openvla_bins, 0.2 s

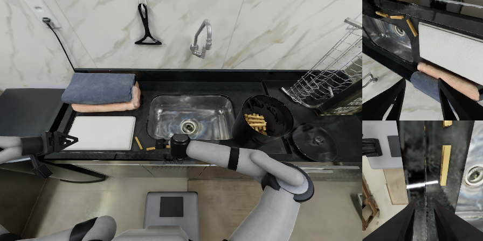R -3 148 690, -1 49 87, 3 -87 49, 26. L -419 79 541, 45 0 89, -86 25 44, 49. Base. Camera 749, 0 -48 -87

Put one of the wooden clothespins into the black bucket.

128 128 128 128 128 128 75 128 128 128 128 128 128 140 135 133 128
